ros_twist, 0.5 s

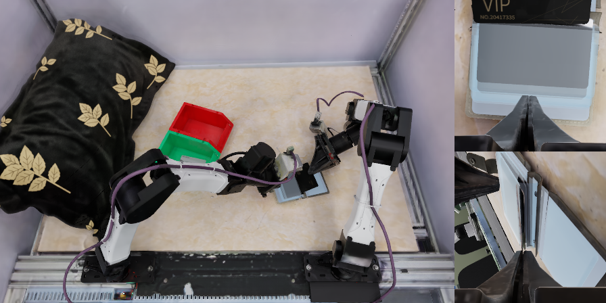R 289 -256 38, -26 85 -45, 11 -44 -89, 2. L 245 -153 30, 23 -73 -64, -96 -30 0, 0. Camera -161 -34 953, 49 4 -87, 0 -100 -4

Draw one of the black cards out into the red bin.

right_twist: {linear: {x: 0.006, y: -0.020, z: 0.032}, angular: {x: 0.00, y: 0.00, z: 0.01}}
right_gripper: {position: 0.000}
left_twist: {linear: {x: 0.000, y: 0.003, z: 0.053}, angular: {x: 0.02, y: 0.01, z: 0.02}}
left_gripper: {position: 0.000}
